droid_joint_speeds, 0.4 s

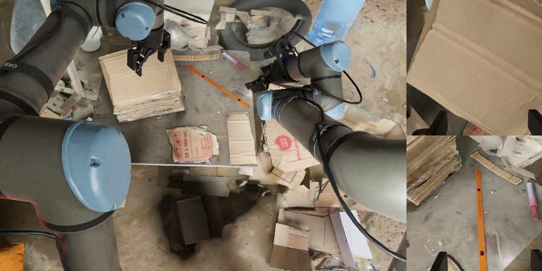R joints -76 -118 -100 -20 117 -34, 706 -153 159, 38 55 -74, 82 -57 0, 87. L joints -92 -117 -71 -85 97 -55, 665 183 222, -3 13 -99, 79 -60 -10, 87. Camera 35 -30 923, 50 3 -87, 8 -100 1

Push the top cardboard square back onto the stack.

[0.00, 0.00, 0.00, 0.00, 0.00, 0.00, 0.00, 0.15, 0.34, -0.62, 0.36, -0.13, 0.86, 0.00]
